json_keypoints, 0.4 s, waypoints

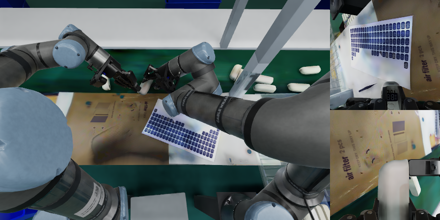R 529 70 140, 9 70 -70, 24 67 70, 39. L 489 114 157, -24 -66 -71, 25 66 -71, 18. Camera 88 -10 774, 43 0 -90, 0 -100 0
{"right": {"points": [518.1, -14.7, 224.5, 522.0, 50.1, 119.4, 536.3, 89.4, 160.5]}, "left": {"points": [518.0, 193.8, 242.0, 493.4, 126.6, 143.8, 484.0, 101.4, 170.8]}}

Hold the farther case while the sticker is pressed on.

{"right": {"points": [518.0, -14.1, 225.0, 526.8, 64.2, 133.9, 531.6, 77.5, 148.0]}, "left": {"points": [516.6, 191.4, 239.2, 490.6, 121.6, 143.9, 483.1, 101.5, 165.6]}}
